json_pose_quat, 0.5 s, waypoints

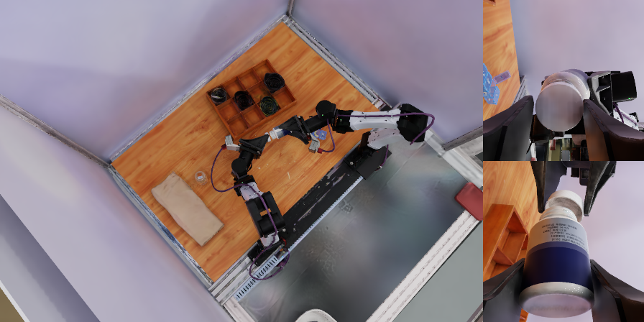R 296 -44 192, 32 92 -23, 16 18 97, 49. L 325 33 182, 39 -92 -1, 2 0 100, 38. Camera 90 399 1467, 17 -17 -97, -68 -73 1
{"right": {"position": [0.296, -0.044, 0.192], "rotation": [0.076, 0.166, 0.766, 0.617], "gripper": 0.049}, "left": {"position": [0.325, 0.033, 0.182], "rotation": [0.691, 0.696, 0.144, 0.134], "gripper": 0.038}}

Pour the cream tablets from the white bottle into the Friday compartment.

{"right": {"position": [0.301, -0.036, 0.192], "rotation": [0.082, 0.169, 0.767, 0.613], "gripper": 0.036}, "left": {"rotation": [0.691, 0.695, 0.144, 0.134], "gripper": 0.026}}
